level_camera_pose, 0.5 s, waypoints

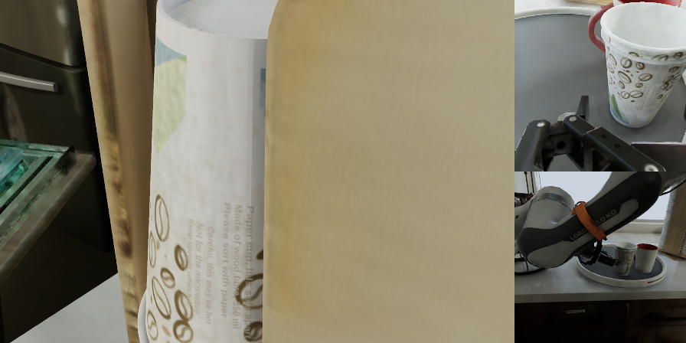R 157 393 779, -27 44 -86, -96 -1 30, 85. Camera 483, 0 53 85, 100 0 0
R539598445473544414404499530085

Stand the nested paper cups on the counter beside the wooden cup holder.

R533605433472545415405500531085
